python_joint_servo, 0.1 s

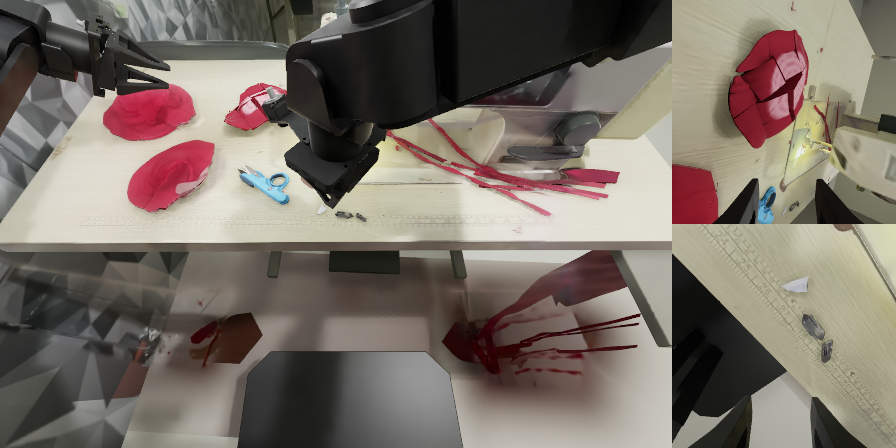R joints -95 9 104 -114 -107 -52 67, 441 28 102, 0 0 -100, 77 -64 0, 31. L joints 56 -47 -39 60 116 18 -77, 681 334 125, 29 -80 -53, 18 -50 85, 30. Torso joints 120. Base. Camera 219 27 399, 50 1 -86, 0 -100 -1
right.servo_j([-1.657, 0.157, 1.810, -1.985, -1.874, -0.905, 1.176])
right.gripper.move(0.031)
left.servo_j([0.973, -0.813, -0.675, 1.045, 2.026, 0.308, -1.341])
left.gripper.move(0.030)
torso.move(0.120)
base.move(0.000, 0.000, 0.000)

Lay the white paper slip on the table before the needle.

right.servo_j([-1.657, 0.161, 1.810, -1.992, -1.877, -0.905, 1.176])
right.gripper.move(0.032)
